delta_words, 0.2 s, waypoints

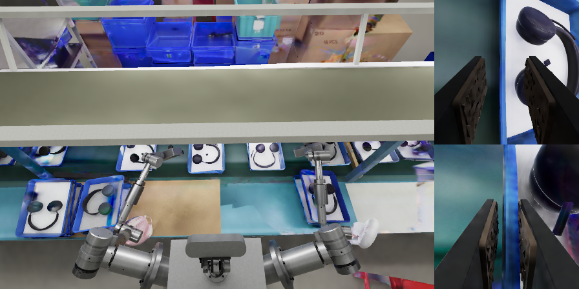R 551 1207 761, 30 71 64, 91 -41 2, 11. L -235 1257 742, 44 73 52, 85 -53 2, 25. Camera 1375, 0 84 54, 100 0 0

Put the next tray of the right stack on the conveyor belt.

R right 8 down 25 away 44 tipaway 0 close 11 L right 0 open 1
